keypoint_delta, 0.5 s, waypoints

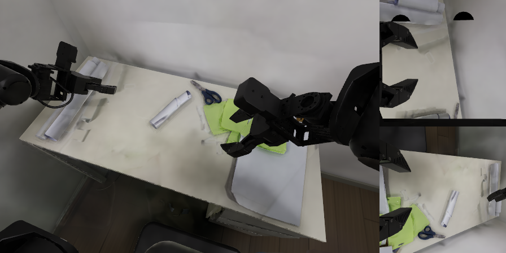R 109 466 245, -42 86 29, 36 -13 92, 79. L -327 571 513, 30 76 58, 88 0 -47, 72. Camera 701, 0 87 50, 100 0 0

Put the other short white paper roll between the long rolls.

R500500500498500496501500504 L641507464505516454514516485
